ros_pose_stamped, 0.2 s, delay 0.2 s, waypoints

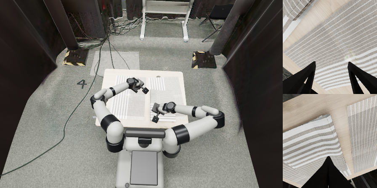R 305 -106 123, 21 14 -97, 32 93 20, 0. L 509 56 111, 12 -4 -99, -80 59 -12, 60. Camera -177 27 1299, 47 0 -88, 3 -100 2
right_pose: {position: {x: 0.3051, y: -0.1065, z: 0.1233}, orientation: {x: 0.169, y: 0.977, z: 0.089, w: 0.090}}
right_gripper: {position: 0.0000}
left_pose: {position: {x: 0.5091, y: 0.0556, z: 0.1113}, orientation: {x: -0.450, y: 0.891, z: -0.044, w: 0.046}}
left_gripper: {position: 0.0599}

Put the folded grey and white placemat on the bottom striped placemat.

right_pose: {position: {x: 0.3073, y: -0.1354, z: 0.1288}, orientation: {x: 0.211, y: 0.970, z: 0.084, w: 0.084}}
left_pose: {position: {x: 0.5010, y: 0.0374, z: 0.1077}, orientation: {x: -0.409, y: 0.911, z: -0.041, w: 0.040}}
left_gripper: {position: 0.0634}
